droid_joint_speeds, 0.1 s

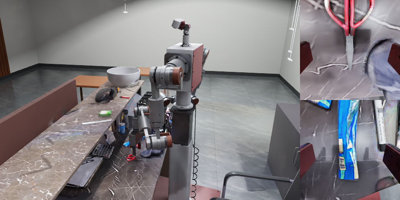R joints 106 -89 -142 -96 -5 96 63, 255 -111 78, 33 -7 -94, -20 -98 0, 79. L joints -86 -88 150 -107 3 103 -62, 270 188 73, -1 1 -100, 5 -100 -1, 84. Camera -429 1654 1043, 36 -87 -34, -93 -38 0

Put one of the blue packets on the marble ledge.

[0.02, 0.01, 0.00, 0.20, 0.02, -0.19, -0.02, 0.13, 0.00, 0.00, 0.00, 0.00, 0.00, 0.00, 0.00, 0.00]
